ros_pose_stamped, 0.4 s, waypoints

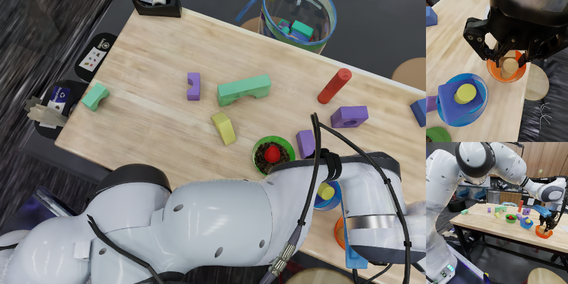R 485 -522 70, -2 -1 -100, -86 -50 2, 56. Camera 274 -230 876, 25 17 -95, 55 -83 0
pose: {position: {x: 0.4854, y: -0.5219, z: 0.0701}, orientation: {x: 0.866, y: -0.499, z: -0.008, w: 0.009}}
gripper: {position: 0.0564}

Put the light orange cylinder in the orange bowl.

pose: {position: {x: 0.4840, y: -0.5200, z: 0.1047}, orientation: {x: 0.867, y: -0.499, z: -0.009, w: 0.009}}
gripper: {position: 0.0595}
